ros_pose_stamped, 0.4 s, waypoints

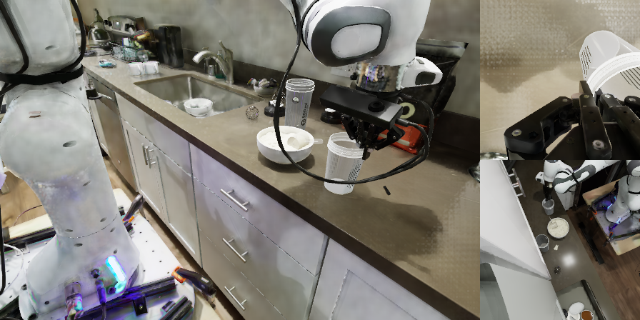R 524 -269 119, 21 3 -98, 2 100 3, 5. Camera -22 -479 411, 55 65 -52, 76 -65 0
pose: {position: {x: 0.5244, y: -0.2689, z: 0.1194}, orientation: {x: 0.011, y: 0.994, z: 0.015, w: 0.105}}
gripper: {position: 0.0054}

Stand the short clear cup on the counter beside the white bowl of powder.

pose: {position: {x: 0.5239, y: -0.2686, z: 0.1152}, orientation: {x: 0.009, y: 0.994, z: 0.016, w: 0.105}}
gripper: {position: 0.0360}
